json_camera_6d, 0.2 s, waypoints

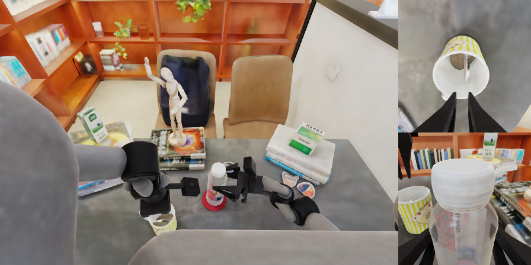R 57 149 615, -98 -7 17, 17 -71 68, 55. L -108 206 537, -1 69 72, 17 71 -68, 12. Base. Camera 675, 1 -69 -72
{"right": {"position": [0.057, 0.149, 0.615], "rotation": [-0.073, -0.702, -0.708, 0.174, -0.708, 0.684], "gripper": 0.055}, "left": {"position": [-0.108, 0.206, 0.537], "rotation": [0.985, -0.120, 0.125, 0.173, 0.715, -0.678], "gripper": 0.012}, "base": [0.000, 0.000, 0.000]}

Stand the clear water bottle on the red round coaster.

{"right": {"position": [0.057, 0.151, 0.616], "rotation": [-0.075, -0.705, -0.705, 0.173, -0.706, 0.687], "gripper": 0.083}, "left": {"position": [-0.108, 0.206, 0.537], "rotation": [0.985, -0.120, 0.125, 0.173, 0.715, -0.678], "gripper": 0.012}, "base": [0.000, 0.000, 0.000]}
